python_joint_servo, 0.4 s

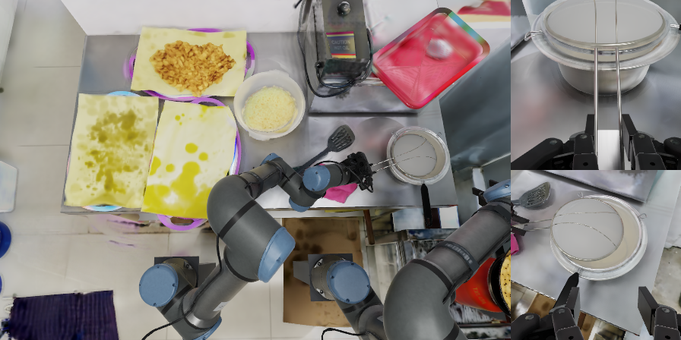R joints -150 -88 -108 -69 126 -81, 261 -687 286, 55 22 -81, 38 -92 0, 54. L joints -135 -133 -102 17 67 16, 374 -430 93, 24 -79 -56, -96 -29 0, 25. Camera 73 -6 1217, 26 0 -96, -2 -100 0
right.servo_j([-2.620, -1.533, -1.880, -1.199, 2.197, -1.420])
right.gripper.move(0.054)
left.servo_j([-2.361, -2.313, -1.785, 0.299, 1.174, 0.278])
left.gripper.move(0.025)

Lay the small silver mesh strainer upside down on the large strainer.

left.servo_j([-2.361, -2.321, -1.785, 0.308, 1.173, 0.279])
left.gripper.move(0.005)
